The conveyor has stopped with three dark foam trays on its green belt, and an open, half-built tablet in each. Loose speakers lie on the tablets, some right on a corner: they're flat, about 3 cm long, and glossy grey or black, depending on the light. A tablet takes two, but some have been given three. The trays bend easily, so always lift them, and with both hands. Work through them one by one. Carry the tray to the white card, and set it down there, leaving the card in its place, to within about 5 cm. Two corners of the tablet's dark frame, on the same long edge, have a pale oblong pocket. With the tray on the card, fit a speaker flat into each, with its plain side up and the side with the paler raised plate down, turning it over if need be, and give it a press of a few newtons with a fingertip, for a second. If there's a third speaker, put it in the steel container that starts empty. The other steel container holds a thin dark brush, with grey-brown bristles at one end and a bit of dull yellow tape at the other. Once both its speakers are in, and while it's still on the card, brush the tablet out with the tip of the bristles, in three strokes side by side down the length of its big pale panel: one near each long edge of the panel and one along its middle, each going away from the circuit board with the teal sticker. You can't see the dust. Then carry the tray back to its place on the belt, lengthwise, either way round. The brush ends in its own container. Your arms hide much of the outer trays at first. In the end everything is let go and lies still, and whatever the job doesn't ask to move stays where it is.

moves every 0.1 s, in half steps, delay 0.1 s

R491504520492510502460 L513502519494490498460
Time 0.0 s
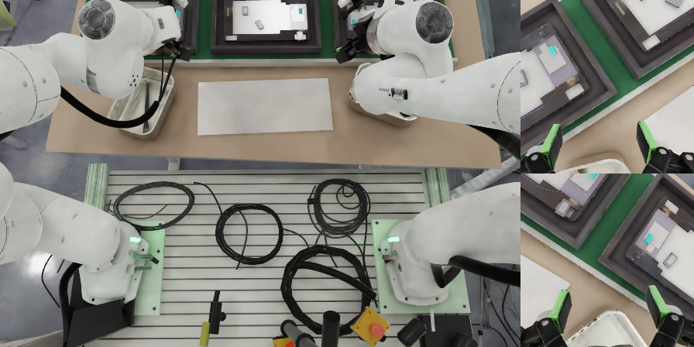C572 R558715410481585550579483559081e605607287 L445718408516586548586511450080e402608287

R482510537484520503460 L524506537488480497460
R464516570474540505460 L548510571480464497460
R455522588470556506460 L557512589474450495460
R449522594474562505464 L565512599476444497463
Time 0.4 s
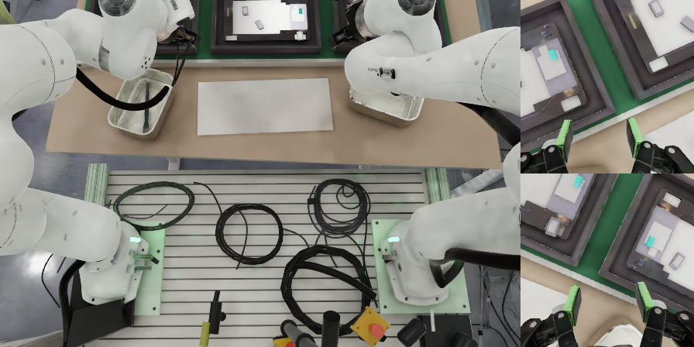C572 R552718421489591539593495536052e600608298 L453720420509592539596502472051e407609297

R469512560486538501472 L539506560488468499472
R469512554488540501481 L539506556490466501481
R467510556492538504489 L539506554490470497490
R454516578494524500500 L556510579492482502500
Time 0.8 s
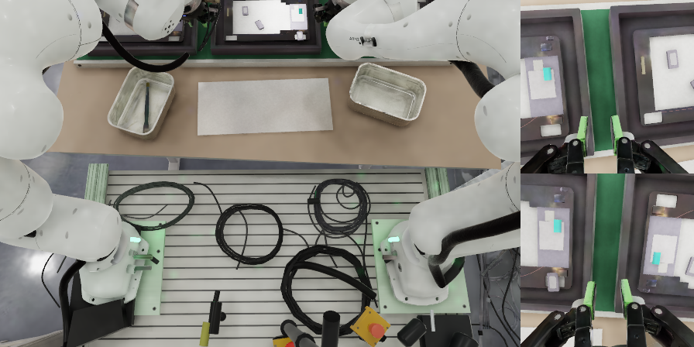C572 R545721434498595532600500506024e596613316 L461721433500595532600500498023e411613314

R469516558498510500500 L539514558498492500500
R486504535 L516506533
R491496514 L507494510
R496500504 L504498502
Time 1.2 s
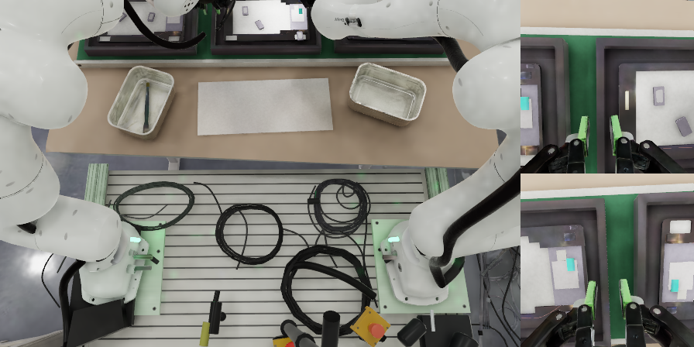C572 R540723442499595531600500501024e594617326 L467723441500595531600500502023e414618325

hold
hold
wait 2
R496512502 L500514500
R494522504500498500500 L500526500
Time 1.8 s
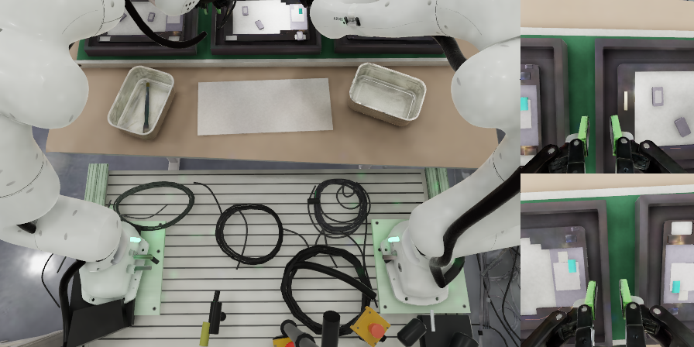C572 R540724442500595531600500501024e594618327 L467724441499595531600500502023e414619325

R494526506 L502530502
R498520506 L502520502
R500514504 L500512502
R498516502 L500512500
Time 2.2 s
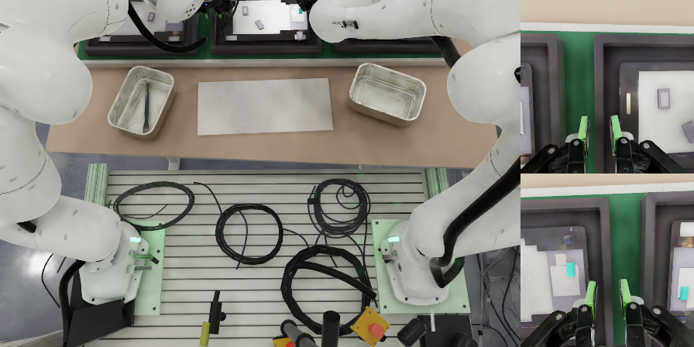C572 R540728443499595531600500502024e593619329 L467729441499595531600500502023e415620327

R498518502 L500516500
R500516502 L500514500
R498514502 L500512500
R500510502 L500508500
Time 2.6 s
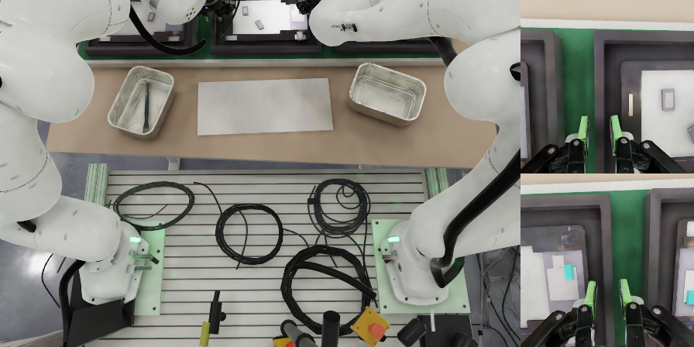C572 R540731443499595531600500502024e593620331 L467731441499595531600500502023e415620328

R498506502 L500504500
R500500500
hold
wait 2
R500500500500498500476 L500500500500500500477
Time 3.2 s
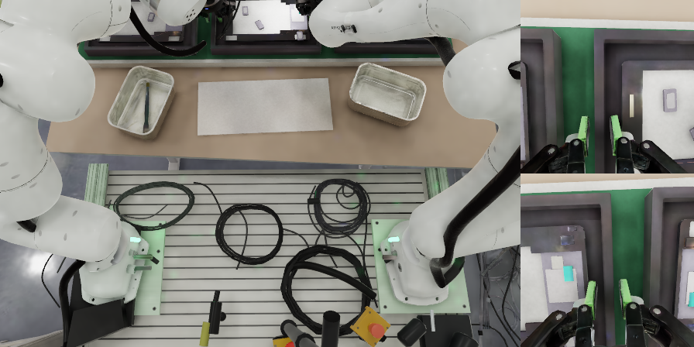C572 R539732443499595531600500502024e593620331 L467732441499595531600500502023e415620328

R500500500500498500476 L500500500500500500477
R500500500500500500479 L500498500500500500479
R500498500500500500488 L500498500500500500488
R498484500500500500489 L500484500500500500488
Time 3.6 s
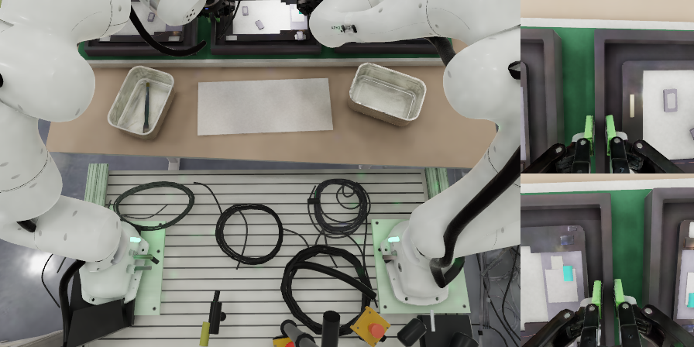C572 R540732443499595531600500503011e593620330 L467732441499595531600500502011e415620327

R498470500500500500489 L500470500500500500488
R499442482500500500489 L501442482
R500428464 L502428464
R500442420 L500442420
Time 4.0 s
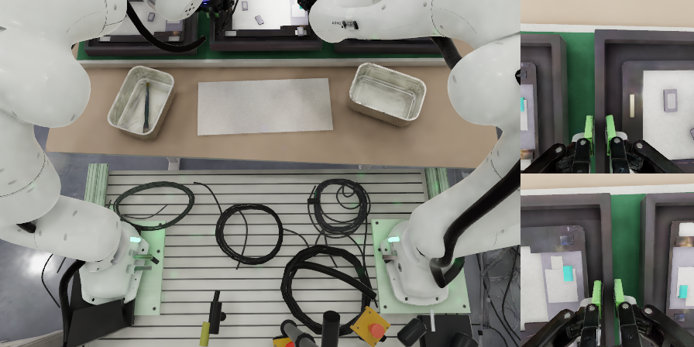C572 R540722441500595531600500502011e594616324 L467722438499595531600500502011e414617321

R498466390 L500466390
R499494368 L501492368
R499496372 L501496372
R497500372 L501498372
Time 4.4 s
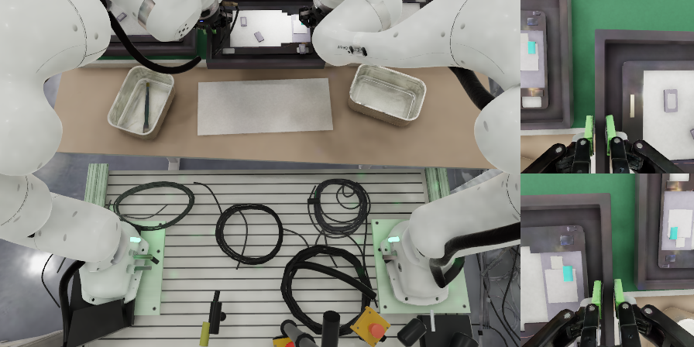C572 R539718416500595531600499502011e596610304 L467718414499595530600501502011e411610302

R497500372 L501498372
R498506376 L500504376
R498514378 L502514380
R497546400 L501544400
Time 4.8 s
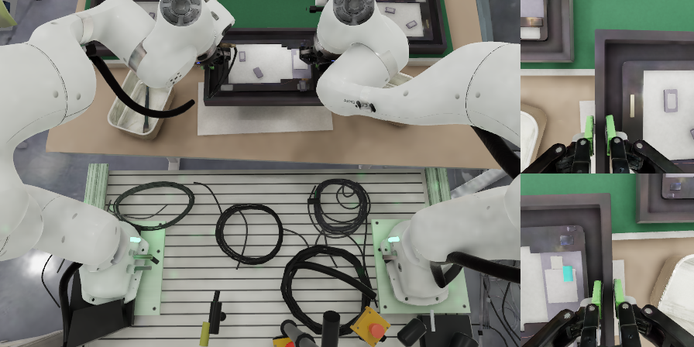C572 R539720390500595531600499502011e599607286 L467720388499595530600501502011e407608283

R498570418 L500568418
R498580458 L502576458
R499568488 L503566488
R498540508 L502540508
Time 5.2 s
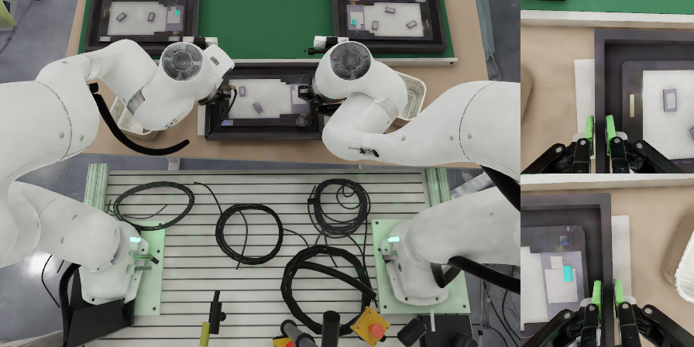C572 R539734378499595531600500503011e599608281 L467734376499595531600500502011e407608279

R498524506 L502524506
R498506504 L500506504
R498504502 L500504502
hold
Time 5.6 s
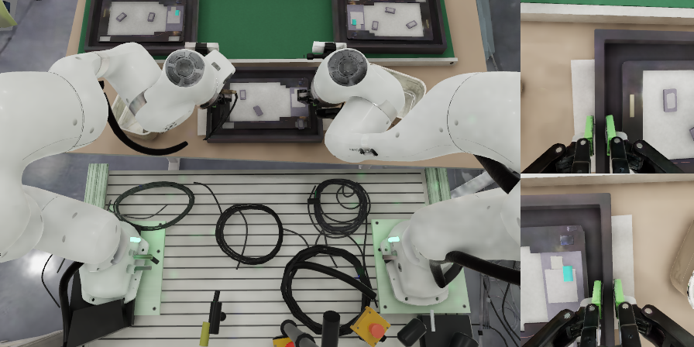C572 R539737379499595531600500503011e597608286 L467737377499595531600500502011e409608283

hold
hold
hold
R498496502500500500514 L502496502500500500514
R498490502500500500513 L502494502500500500512
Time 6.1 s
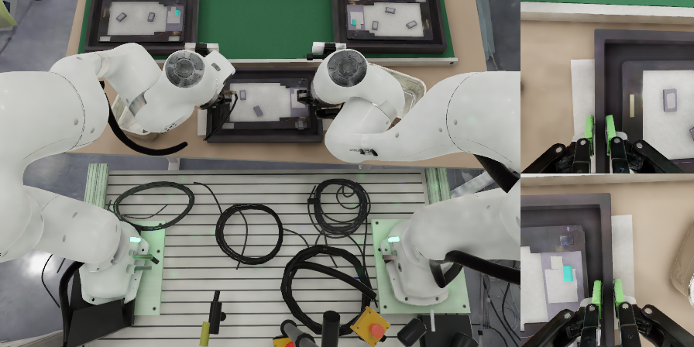C572 R539737379499595531600500503011e598608284 L467737377499595531600500502011e409608283

R506458502500500500513 L506468502500500500512
R518432499498500500505 L508444500500500502505
R558416501492500500500 L544448508478496501500
R590424505488500499500 L579474518458494498500
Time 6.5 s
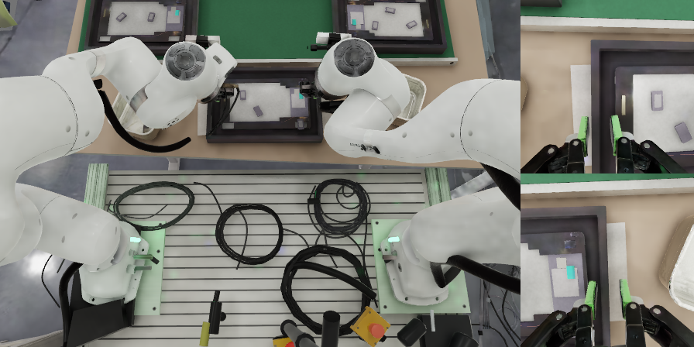C572 R544726380500595530600500502024e602608277 L470728377499596529600500504024e409608285

R609432514486500499500 L599500531450494497500
R604434511486498499500 L587502530458494498500
R590440507486498501500 L556500505478498501500
R580446508488500501500 L536504496492500500500
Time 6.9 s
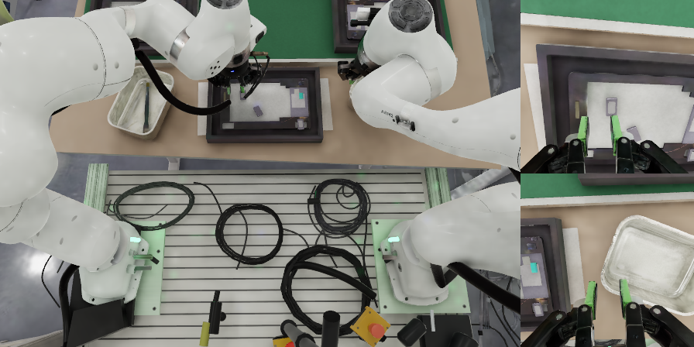C572 R566712384500598522600500502024e610610267 L487729383500600500600500507024e415610301

R552466503492500500500 L512510493
R532476500 L504504496
R512490499
R506496496
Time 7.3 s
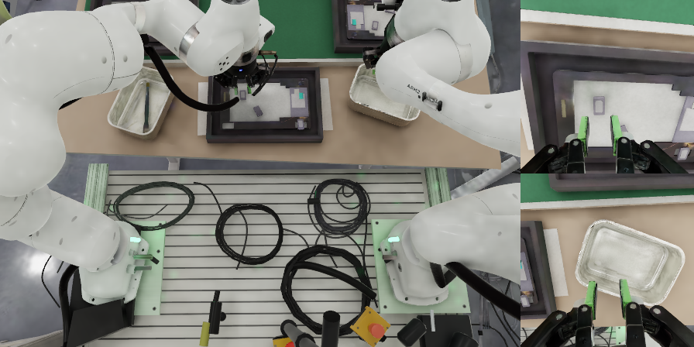C572 R574707385500598519600500501024e613611264 L489730382500600500600500508024e416611304

hold
hold
L498512500
L500524502
L502530506
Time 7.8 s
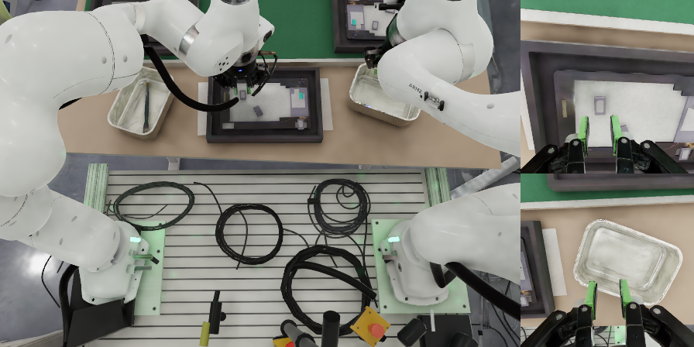C572 R574707384500598518600499502024e613612263 L488732382500600500600500508024e416611305

L502524506
L500516504
L500514504500502500500
L500516504
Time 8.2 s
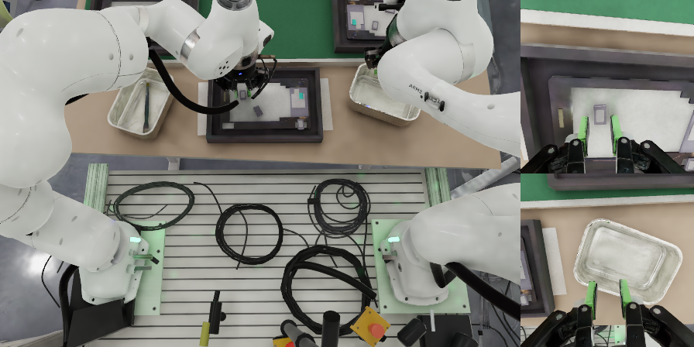C572 R574707384500598518600499502024e613612263 L488735383500600499600500507024e417612307

L500518504
L502514504
L502508502
hold
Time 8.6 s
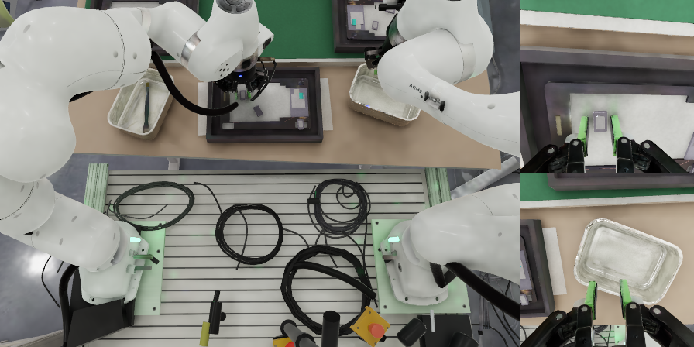C572 R574707384500598518600500502024e613612263 L488738383500600499600500506024e418612309

hold
hold
R488498505496512506515 L500500502502500500476
R477496511491526512515 L500500502502500500476
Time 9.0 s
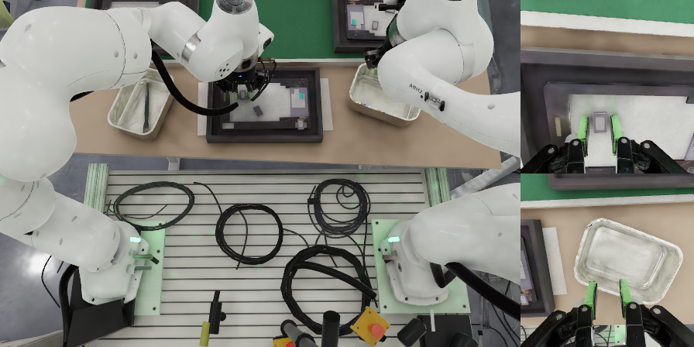C572 R573707384499598518600501498027e612611265 L489738384500600500600500506021e418612309

R459490522485546519512 L500498500500500500478
R447488527483562525500 L498498500500500500484
R439486527480566529500 L500476500500500500484
R437488525478564531500 L502454500500500500484
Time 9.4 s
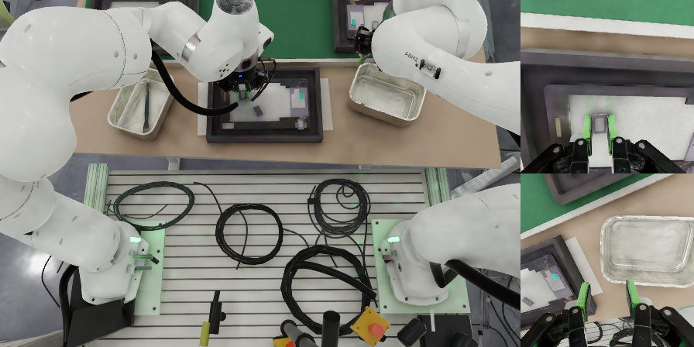C572 R563704388486599509589516457039e609609273 L488737384500600500600500507015e417612307

R437488521476560533500 L508440506497502476490
R437488521476558535500 L513444513495502450490
R437486519474554539500 L511454519495500434490
R435486517474550541500 L515454515497500436490
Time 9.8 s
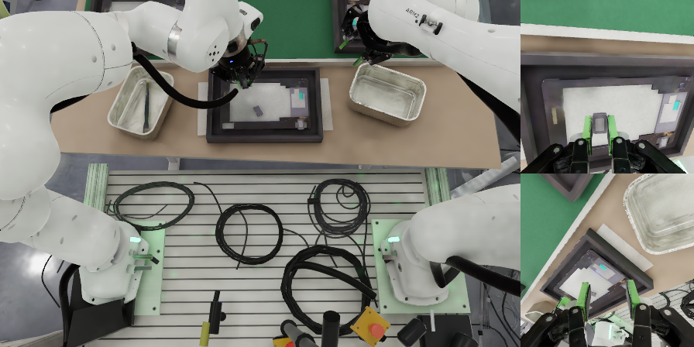C572 R550702392463593502556524421039e607608280 L490725387528596498596472507015e413610301

R433486515474544543500 L527448511499502436490
R433488511474542545500 L519448515499500438490
R437486509475536549500 L519448511501500438490
R440490507475530551500 L522446509503500436490
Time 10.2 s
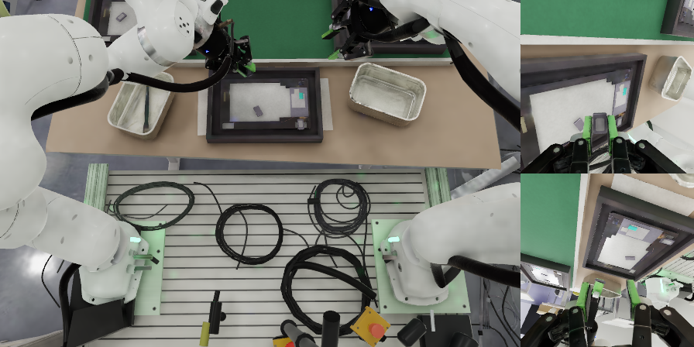C572 R536698394435576501521519404039e607607286 L495714390567574498574433507015e409609297

R438488505477522553500 L520446509503498436490
R438488503479518555500 L518446509505498436490
R442488501483512557500 L518444509507500436490
R446490497485508557500 L518446507507500438490
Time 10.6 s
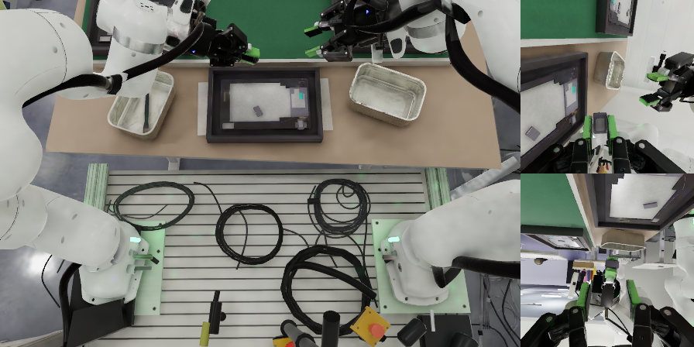C572 R523695393410544502502507400039e607607293 L499702391593536500536407505015e408609299

R448488497487502557500 L514454505507500446490
R448488497491498556500 L514458505508498454490
R450494497496496544500 L510472503506498470490
R452498500498496532500 L506482502503500480490
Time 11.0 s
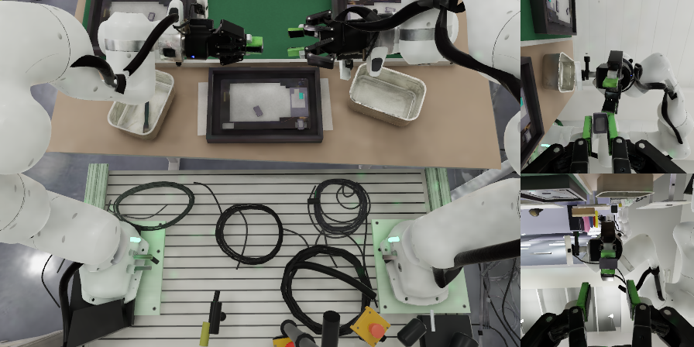C572 R513692392400506499501500400039e603609304 L502693392600504502504400501015e408610305

R456498502499498514500 L502490500502500492490
R464500502
R482502503
R494502502
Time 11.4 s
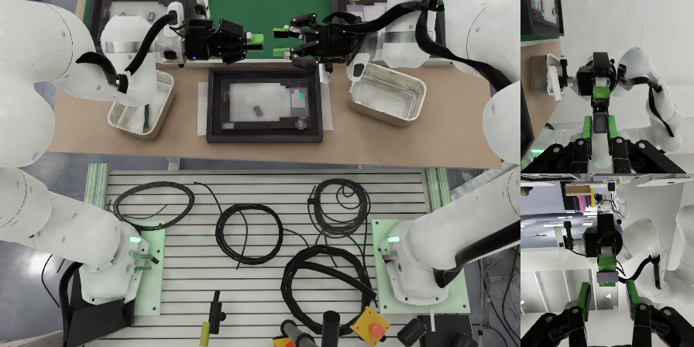C572 R506691392400500498502500400039e599610310 L502692392600500501500400500015e408610307

R502504502
hold
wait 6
R492500500
R486500501
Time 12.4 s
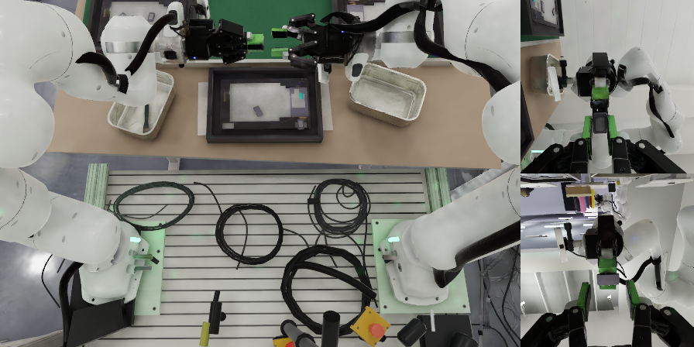C572 R506692392400500498502500400039e599610310 L502692392600500502500400500015e408610307

R484500501
R484500501
R486500501
R486500501
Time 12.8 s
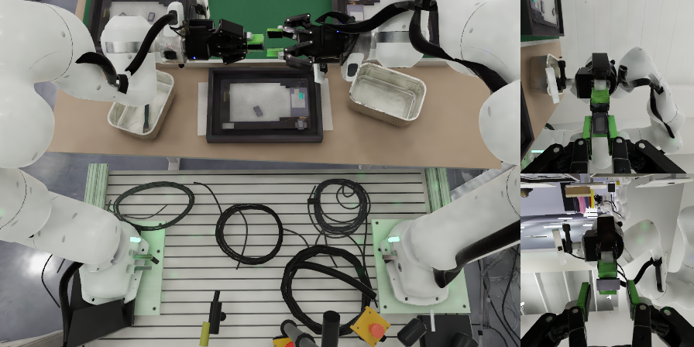C572 R502692392400500498502500400039e598610310 L502692392600500502500400500015e408610307

R492502502
hold
hold
hold
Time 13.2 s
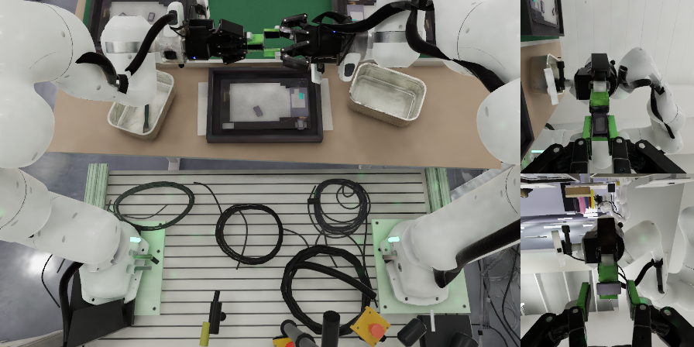C572 R501692392400500498502500400039e598610311 L502692392600500502500400500015e408610307

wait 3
R500500500500500500461
R500500500500500500461
R500500500500500500464
R500500500500500500472
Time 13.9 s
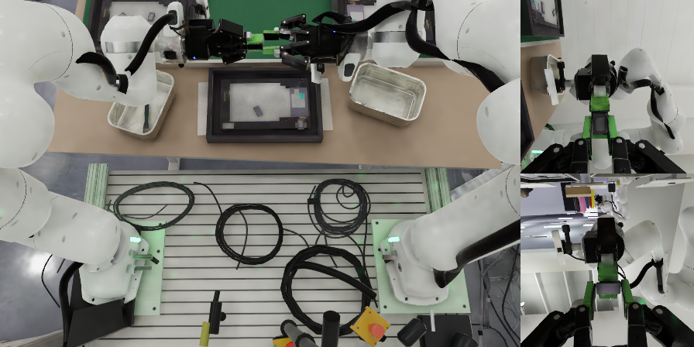C572 R501692392400500498502500400028e598610311 L502692392600500502500400500015e408610307

R500500500500500500473
R500500500500500500473
R500500500500500500514
R500500500500500500512
R498500500500500500512
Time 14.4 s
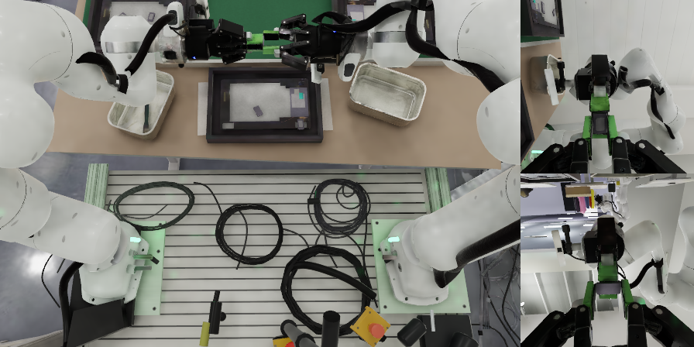C572 R501692392400500498502500400034e597610311 L502692391600500502500400500015e408610307

R496500500500500500506
L496500504
hold
hold
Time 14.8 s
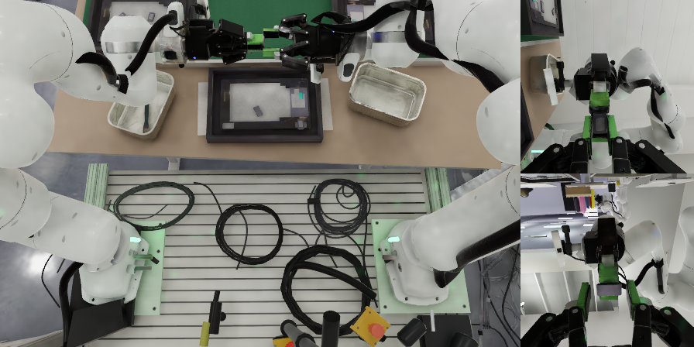C572 R501692392400500498502500400040e597610311 L502692392600500502500400500015e408610307

hold
hold
R500500500500500500461
R500500500500500500461
R500500500500500500464
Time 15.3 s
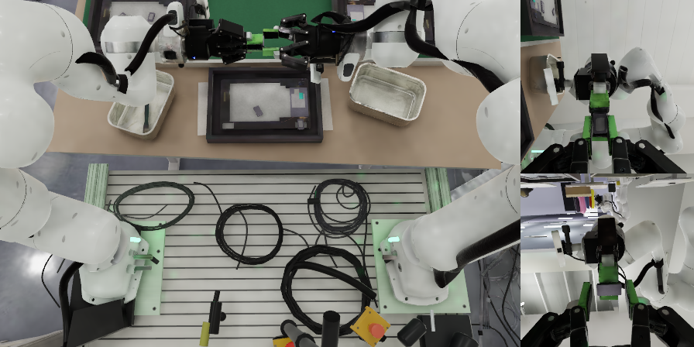C572 R501692392400500498502500400028e597610311 L502692392600500502500400500015e408610307

R500500500500500500472
R500500500500500500473
R500500500500500500473
R502500500 L498500500500500500514
R506500500 L494500500500500500511
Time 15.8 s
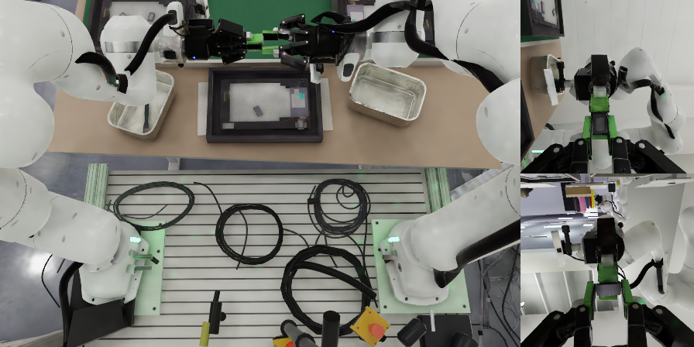C572 R501692392400500498502500400028e598610310 L502692392600500502500400500015e408610306

R520506499502500492490 L470502500498500506511
R532512496505500482490 L446504501497498512505
R533520488514496461490 L430510502496494534500
R525528481519492447490 L434514503493492554500
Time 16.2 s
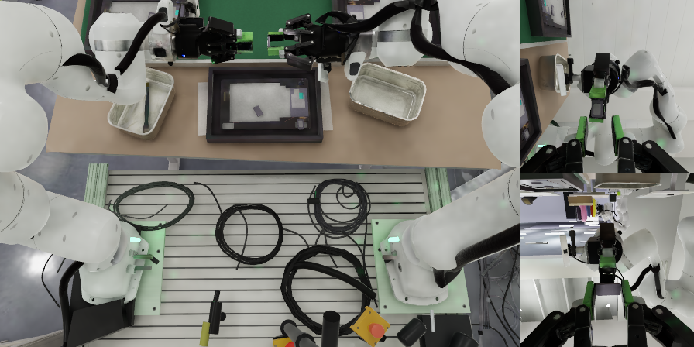C572 R506695392401514498503505400028e600609306 L493694392599511503511401502026e405609300

R519534479521488441490 L436512503495492564500
R519538479523484443490 L432514500495494560500
R523542477527480445490 L426526498495496560500
R523538475527476447490 L422522498497498560500
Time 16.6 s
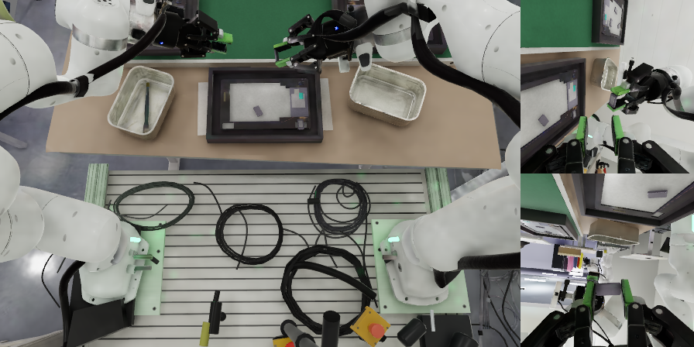C572 R510703388416554494519520404028e602608297 L478697393584553506553416507026e402608285

R526540469527470449490 L420516494499498562500
R528540469529464449490 L416518490501498562500
R528540467528460453490 L411522485503500562500
R528538465528456455490 L407522481503500560500
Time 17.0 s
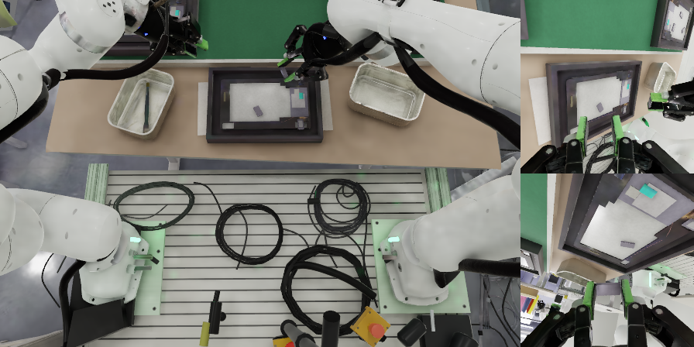C572 R515712382442581490552527419028e602607293 L461701391553585508585447506026e403609275

R530540461528452459490 L399522475507500560500
R530540461528448459490 L395522469509502561500
R528540455526444463490 L404520465511502553500
R530538456524442463490 L412518465512502543500
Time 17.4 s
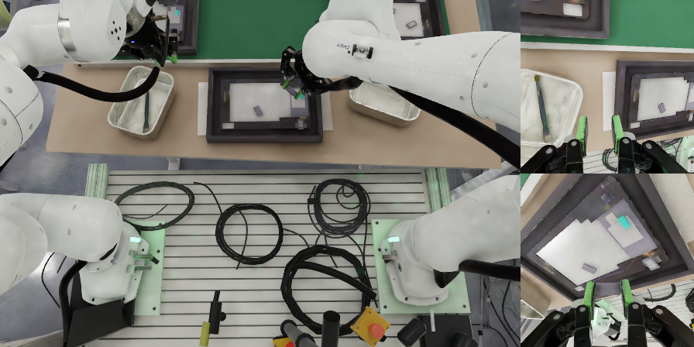C572 R520720373472596492585521452028e601607291 L440705385514598513599486503026e406611264

R530538454522440467490 L439514477509502528500
R529536451520438467490 L459510484505500518500
R524536459513450475490 L484504495502500506500
R520534469509462482490 L492502500
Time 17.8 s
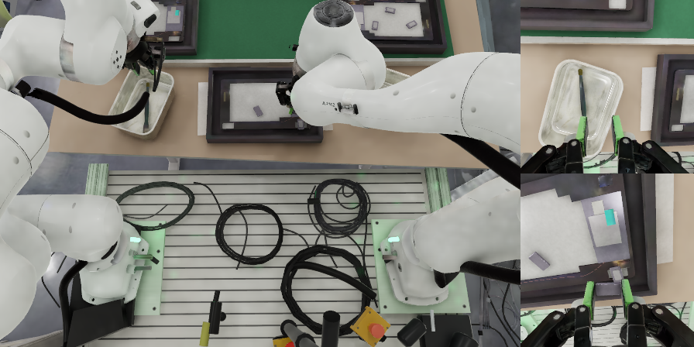C572 R526728363497600498600503494028e600607288 L431707382499599517600500502026e409614256

R513526487504480492490
R504524496
R500512502
R502506502
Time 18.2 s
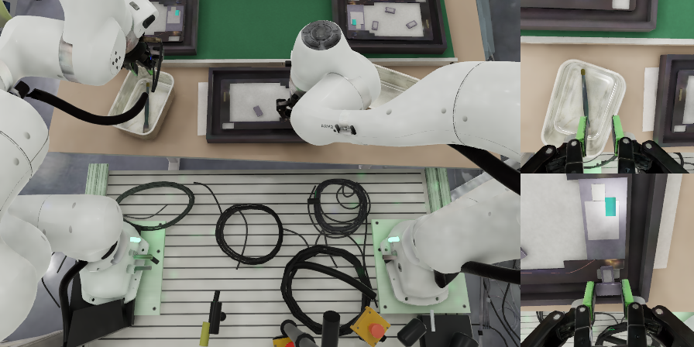C572 R527733362500600500600500503028e600607288 L431707382500599517600500502026e409614256

hold
hold
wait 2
R502506502
R502514504
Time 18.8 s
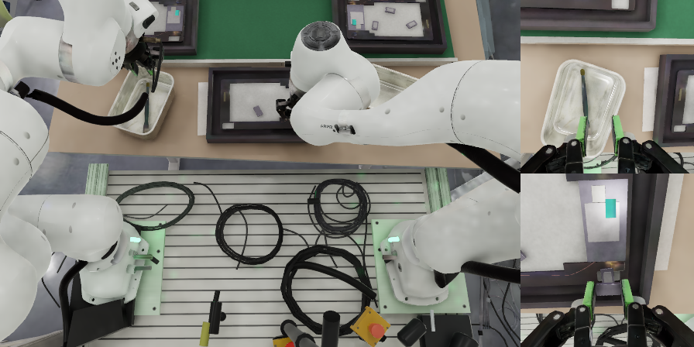C572 R527733362500600500600500503028e599607289 L431707382500599517600500502026e409614256

R500518506
R500518506
R500516504
R500512502
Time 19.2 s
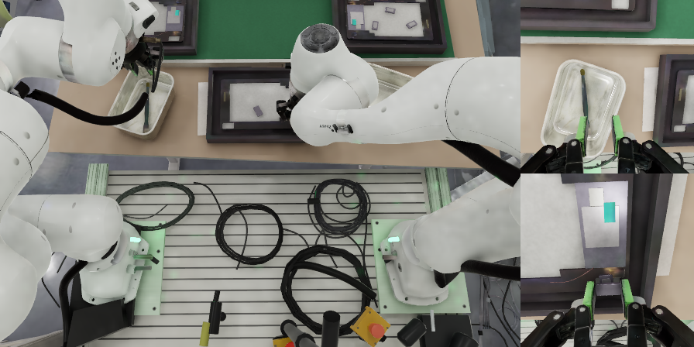C572 R527736363500600500600500503028e598607291 L431707382500599517600500502026e409614256

R498510502
R498506500
R498506500
R498508498
R498506498
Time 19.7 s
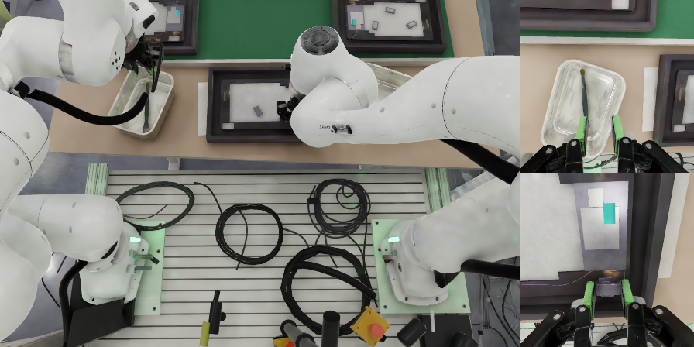C572 R527737363500600500600500503028e598608292 L431707382500599517600500502026e409614256

R498506498
R498506498
R498506500
R498506500
R498504500
R498504500
R498504500
R498504500
R498504500
R498504500
R498504500
R498504500
R498504500
R496504500
R496504500
R496504500
R496504500
R496504500
R496504500
R496504500
R496504500
R496504500
R496504500
R496504500
R496504500
R496504500
R496504500
R496504500
R496504500
R496504500
R494504500
R494504500
R496504500
R496504500
R496504500
R496504500
R496504500
R496504500
R496504500
R496504500
R496504500
R496504500
R496504500
R496504500
R496504500
R496504500
R494504500
R492504500
R494504500
R494504500
R494504500
R494504500
R494504500
R494504500
R494504500
R494504500
R494504500
R494504500
R494504500
R494504500
R494504500
R494504500
R494504500
R494504500500500500514
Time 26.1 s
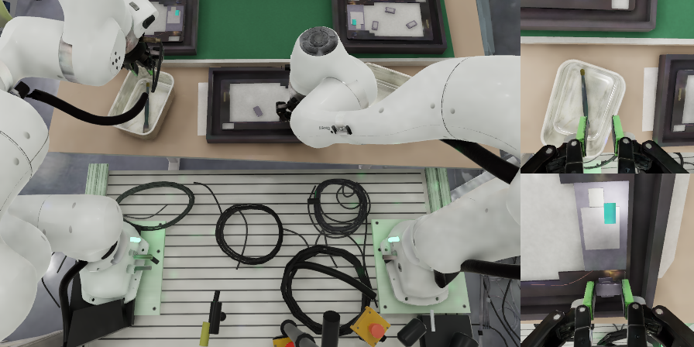C572 R527737363500600500600500503028e597608292 L431707382500599517600500502026e409614256

R494502500500500500508
R494496500500500502508
R498486502
R502486500
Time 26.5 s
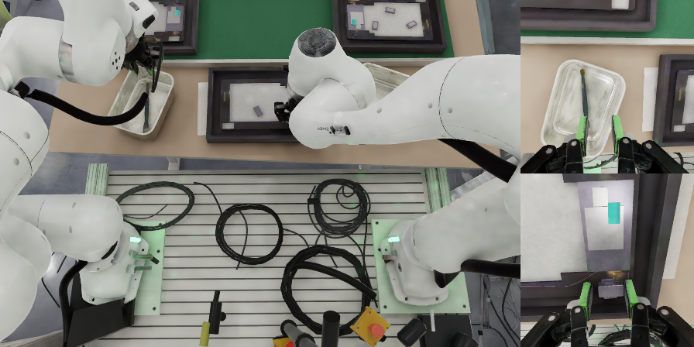C572 R526737363500600500600500503036e597608292 L431707382500599517600500502026e409614256

R502492496
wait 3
R504502498
R506508498
R506508498
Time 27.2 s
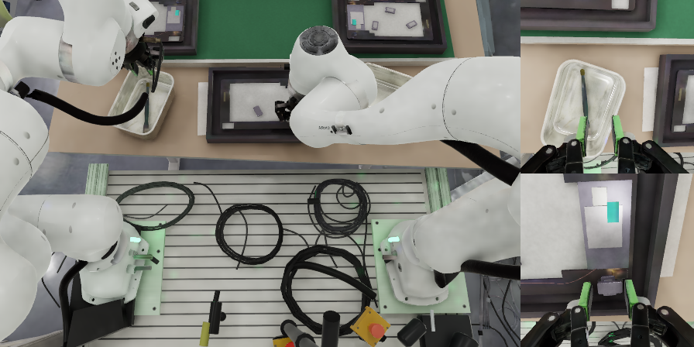C572 R527737362500600500600500503036e598608291 L431707382500599517600500502026e409614256

hold
hold
hold
R498500500500500500465
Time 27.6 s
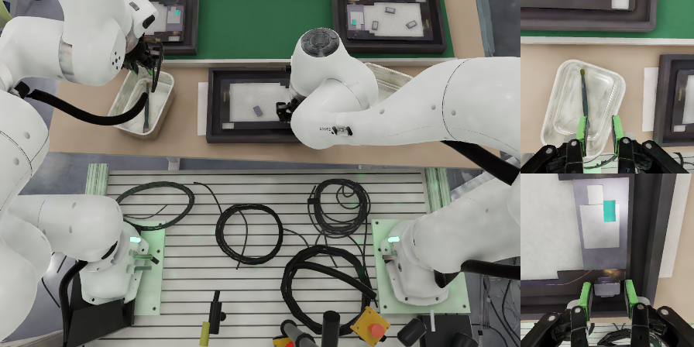C572 R527737362500600500600500503036e598608292 L431707382500599517600500502026e409614256

R498500500500500500465
R498500500500500500468
R500500500500500500473
R500500502500500500473
